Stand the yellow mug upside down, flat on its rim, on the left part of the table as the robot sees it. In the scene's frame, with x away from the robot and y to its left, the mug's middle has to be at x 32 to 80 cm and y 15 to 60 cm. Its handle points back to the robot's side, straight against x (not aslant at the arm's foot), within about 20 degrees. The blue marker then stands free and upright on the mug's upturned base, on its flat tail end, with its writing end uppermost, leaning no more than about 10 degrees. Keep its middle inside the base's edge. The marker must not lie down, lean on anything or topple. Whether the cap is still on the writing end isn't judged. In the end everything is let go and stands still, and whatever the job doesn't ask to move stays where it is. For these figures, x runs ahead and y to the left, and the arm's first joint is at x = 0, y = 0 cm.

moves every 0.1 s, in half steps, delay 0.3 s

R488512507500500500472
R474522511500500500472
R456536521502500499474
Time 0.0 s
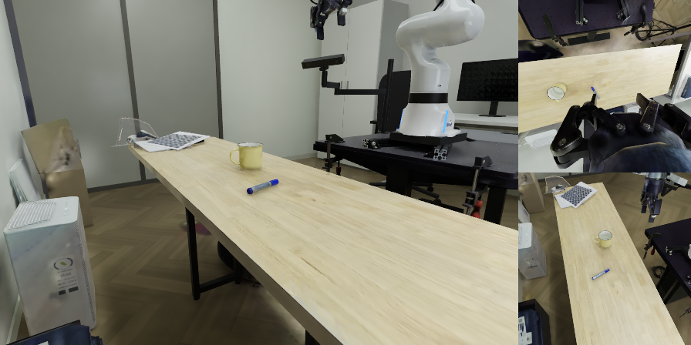C515 R550462474505597476542476412089e659373525

R450538521502500499485
R448538522504500499500
R450536521504500499500
R450536521507500498500
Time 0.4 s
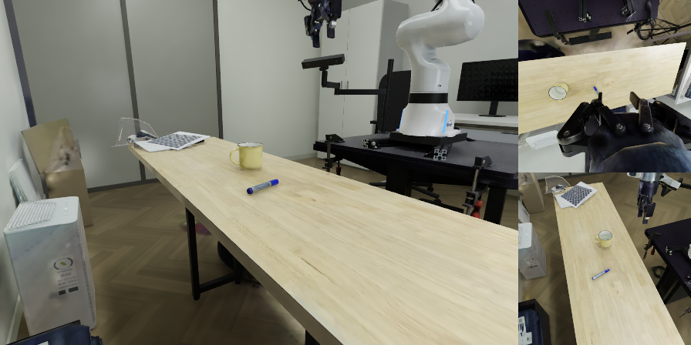C515 R545467477506597477541476412063e653371522

R448536522507502496500
R448536522507502496500
R448536522506502495500
R450536521505502497500
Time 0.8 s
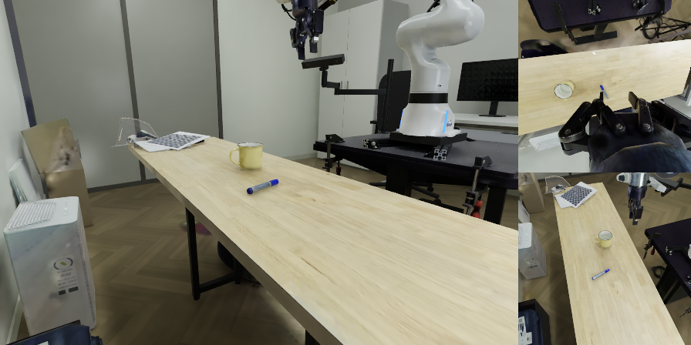C515 R535475482507598481540480411060e641369516

R448536522505500497500
R448534520507500496500
R448534522507502496500
R448536522506502495500
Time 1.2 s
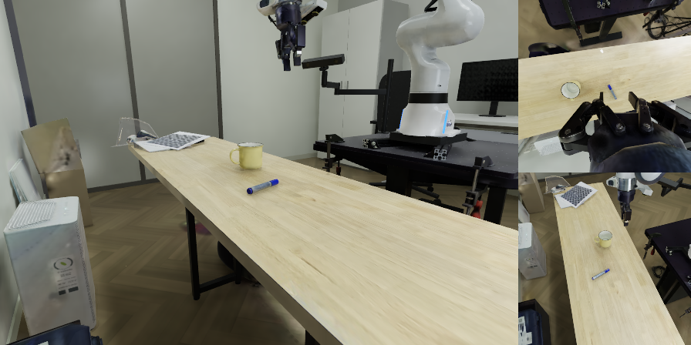C515 R524483487510598486538483409060e627370509

R450536523506502495500
R447534524506502495500
R448534520507502496500
R450534523506502495500
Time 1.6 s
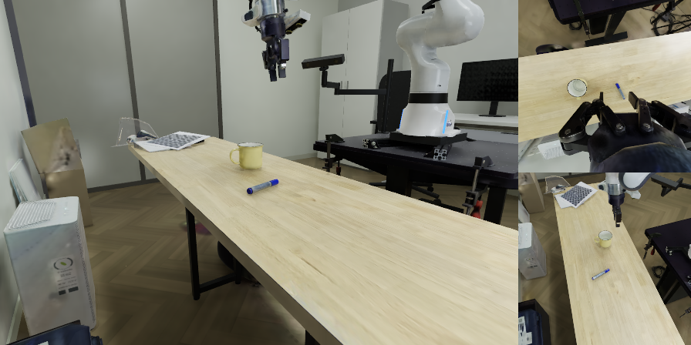C515 R514491492513599491537487408060e614374502

R450536523506502495500
R450536523506502495500
R450536523507502496500
R450536521507502496500
